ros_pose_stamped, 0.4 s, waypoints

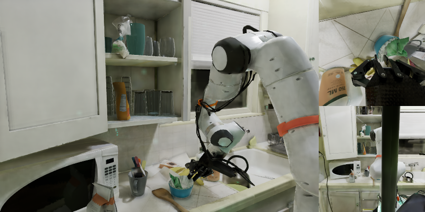R 401 -394 71, 61 1 -79, 62 62 49, 30. Camera 167 555 523, 39 -91 -10, -92 -40 -1
pose: {position: {x: 0.4011, y: -0.3936, z: 0.0710}, orientation: {x: 0.412, y: 0.852, z: 0.147, w: 0.289}}
gripper: {position: 0.0298}

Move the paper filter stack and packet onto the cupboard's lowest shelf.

pose: {position: {x: 0.4011, y: -0.3936, z: 0.0710}, orientation: {x: 0.411, y: 0.852, z: 0.147, w: 0.288}}
gripper: {position: 0.0000}
